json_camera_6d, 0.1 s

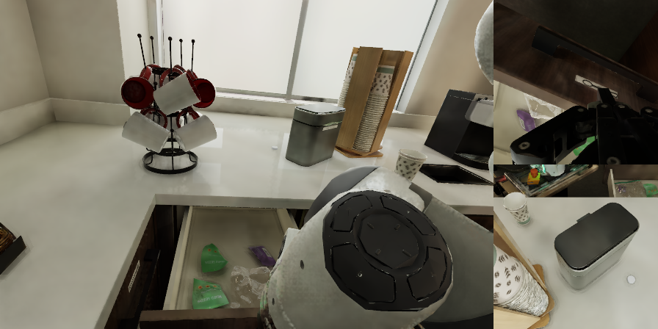R 34 277 384, -13 68 72, -87 26 -41, 1. Camera 394, 11 -90 -43
{"arm": {"position": [0.034, 0.277, 0.384], "rotation": [0.467, 0.683, -0.562, -0.875, 0.263, -0.407], "gripper": 0.001}}

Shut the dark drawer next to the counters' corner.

{"arm": {"position": [0.020, 0.318, 0.416], "rotation": [0.470, 0.674, -0.569, -0.873, 0.259, -0.414], "gripper": 0.000}}
